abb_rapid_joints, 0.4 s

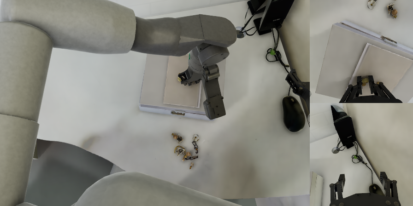R joints -7 20 0 -124 31 60 -11, 474 -234 226, 82 10 -57, 12 -99 -1, 72. L joints -90 14 117 -81 -10 13 -63, 415 23 110, 0 0 -100, -60 80 0, 15. Camera 126 37 917, 23 8 -97, 32 -95 0
T_ROB_R: MoveAbsJ [-7.0,19.9,-0.2,-124.3,30.5,60.4,-11.4], vmax, fine, tool0;
T_ROB_R: g_MoveTo 72.4;
T_ROB_L: MoveAbsJ [-89.7,13.7,116.5,-81.1,-10.3,13.2,-63.5], vmax, fine, tool0;
T_ROB_L: g_MoveTo 14.6;

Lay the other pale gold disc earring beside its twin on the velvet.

T_ROB_L: MoveAbsJ [-90.1,13.6,116.6,-81.1,-10.5,13.1,-63.6], vmax, fine, tool0;
T_ROB_L: g_MoveTo 29.6;
